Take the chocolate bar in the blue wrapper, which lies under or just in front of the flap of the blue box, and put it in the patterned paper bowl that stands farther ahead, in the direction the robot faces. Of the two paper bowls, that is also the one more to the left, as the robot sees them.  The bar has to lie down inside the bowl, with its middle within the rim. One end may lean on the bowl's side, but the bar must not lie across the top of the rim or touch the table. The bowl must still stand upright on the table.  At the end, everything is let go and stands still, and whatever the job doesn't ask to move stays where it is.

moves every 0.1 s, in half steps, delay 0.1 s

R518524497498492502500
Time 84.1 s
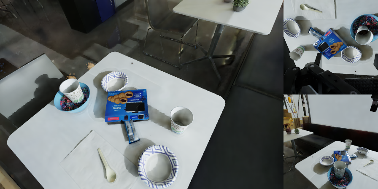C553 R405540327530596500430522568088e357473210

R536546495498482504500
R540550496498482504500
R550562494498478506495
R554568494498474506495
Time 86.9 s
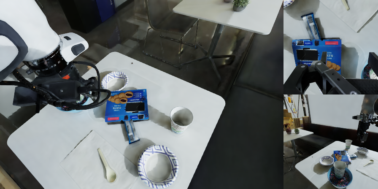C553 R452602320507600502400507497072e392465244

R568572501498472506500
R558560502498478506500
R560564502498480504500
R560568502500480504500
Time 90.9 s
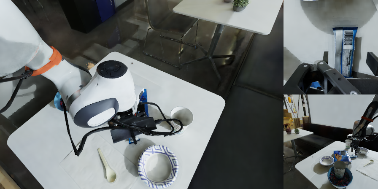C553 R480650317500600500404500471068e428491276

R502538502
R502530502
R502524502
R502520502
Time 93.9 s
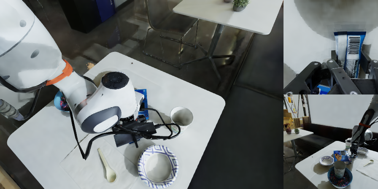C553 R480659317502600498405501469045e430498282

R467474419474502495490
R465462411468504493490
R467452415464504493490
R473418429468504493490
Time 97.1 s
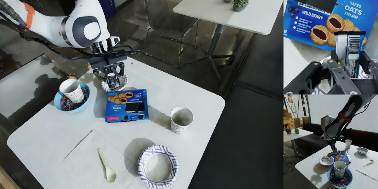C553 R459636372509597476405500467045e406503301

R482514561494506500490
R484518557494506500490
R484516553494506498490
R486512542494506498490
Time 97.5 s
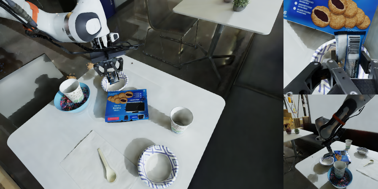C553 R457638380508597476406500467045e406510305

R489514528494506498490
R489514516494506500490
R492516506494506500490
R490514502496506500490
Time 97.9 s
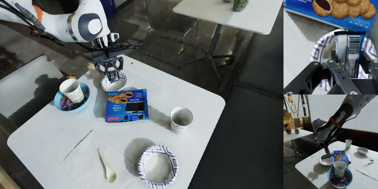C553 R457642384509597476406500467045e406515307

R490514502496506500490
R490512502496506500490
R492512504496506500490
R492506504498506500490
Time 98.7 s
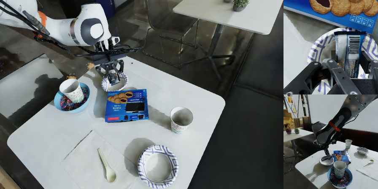C553 R457645384509596475406500467045e407518308

R492494502498506500490
R492494500498506500490
R494496498
R496496498
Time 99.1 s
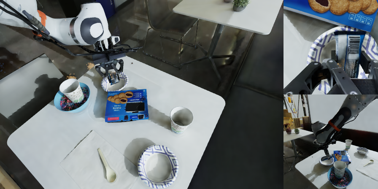C553 R456645384508596475405500470045e407518308

hold
hold
hold
hold
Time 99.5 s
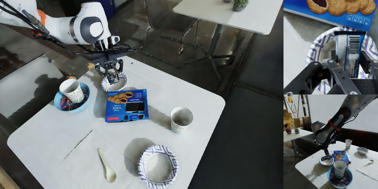C553 R455644384508596474405499470045e407518308

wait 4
R504514498
R506526496
R508532496
R508534500
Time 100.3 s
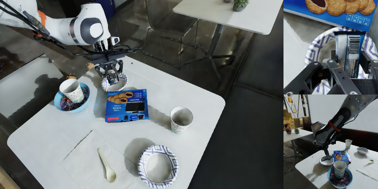C553 R455647383507596473405499470045e407519309

R510530504
R510526506
R510524508
R510520508
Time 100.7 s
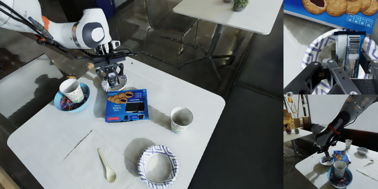C553 R455650382508596471405499470045e407522310

R510520508
R510522510
R510518510
R510514510
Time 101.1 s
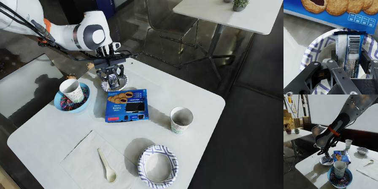C553 R455652382508595471405499470045e407523310

R510510510
R508506510
R506504506
R502504504
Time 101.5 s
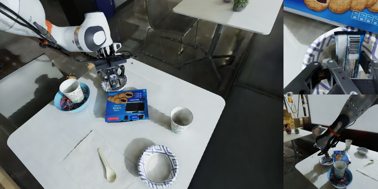C553 R457653383508596473405500470045e407524310

hold
R496502500
R494500500
R496500498
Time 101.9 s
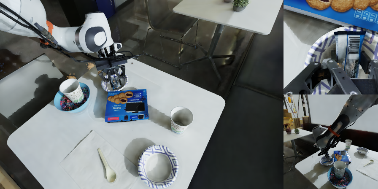C553 R457654383508596474405500470045e408524310

hold
hold
R500498498500500500514
R500498498498500500512
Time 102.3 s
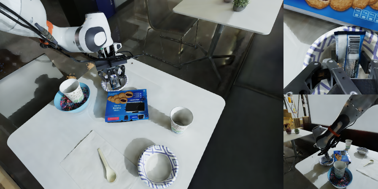C553 R457654383508596474405500470045e408524310

R500498498498500500512
R500498498498500500505
hold
hold
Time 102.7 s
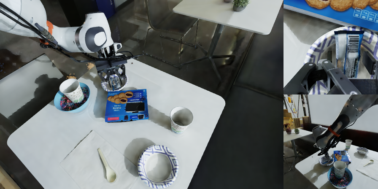C553 R457654383508596474404500470057e408524310

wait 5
R500474498
R500450500
R500410500500498498518
R500374498500498498518
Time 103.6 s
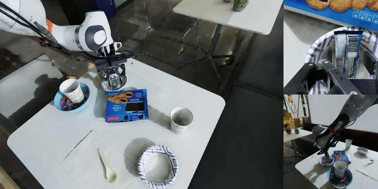C553 R457650384507596474404499471060e408521309

R498360492500498498528
R495360484498498500519
R491404480498498500511
R491448478
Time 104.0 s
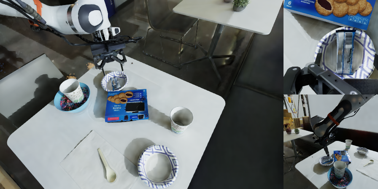C553 R458631386507596474404500472089e407514306

R491484478
R493502478
R495504482
R496498490
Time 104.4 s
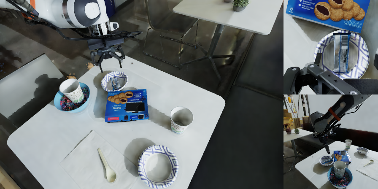C553 R457629384507596473404499471089e406510305

R500492498
R502492504
R504494504
R504498504
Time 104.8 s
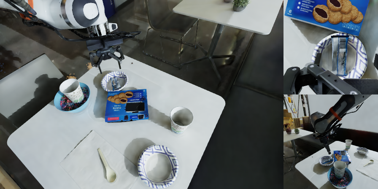C553 R456628383508596473405499470089e406509304

R504502502
R504504502
R502504502
R502504502
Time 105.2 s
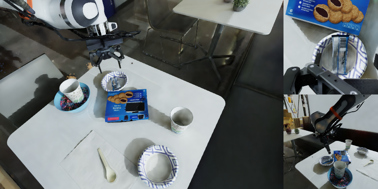C553 R456628383508596474405500470089e406508304

R502504502
R502504502
R502504502
R502502502
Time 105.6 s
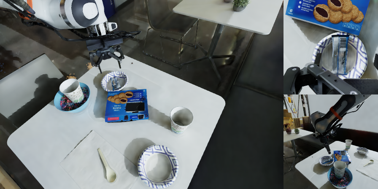C553 R456628383508596474405500470089e406508304

R502504502
R502502502
R502502502
R502502502
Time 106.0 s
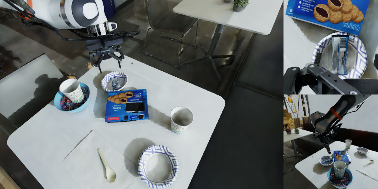C553 R456628383508596474405500470089e406508304

R502502502
R502502502
R502502502
hold
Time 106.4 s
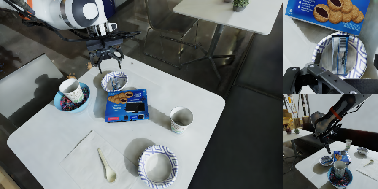C553 R456629383508596473405500470089e406508304

hold
hold
hold
hold
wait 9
done
